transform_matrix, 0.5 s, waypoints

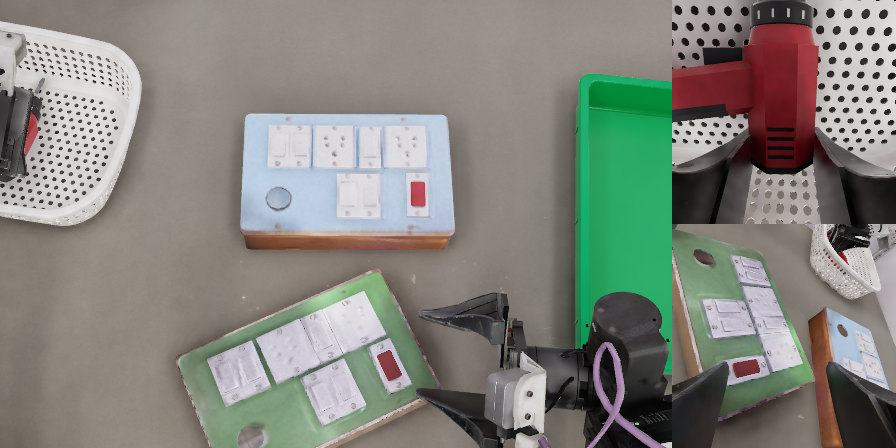R 208 -108 131, 9 99 -13, 83 0 56, 80. L 465 393 43, 38 -3 -92, -16 -99 -3, 44. Camera -4 0 962, 39 -1 -92, 1 -100 2
right matrix: -0.554 0.828 0.092 0.208 0.159 -0.003 0.987 -0.108 0.817 0.561 -0.130 0.131; gripper: 0.080
left matrix: 0.911 -0.160 0.380 0.465 -0.161 -0.987 -0.031 0.393 0.380 -0.033 -0.924 0.043; gripper: 0.044

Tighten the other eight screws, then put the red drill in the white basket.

right matrix: -0.554 0.827 0.091 0.208 0.159 -0.002 0.987 -0.108 0.817 0.562 -0.131 0.131
left matrix: 0.951 -0.162 0.265 0.435 -0.155 -0.987 -0.046 0.388 0.269 0.002 -0.963 0.028; gripper: 0.000
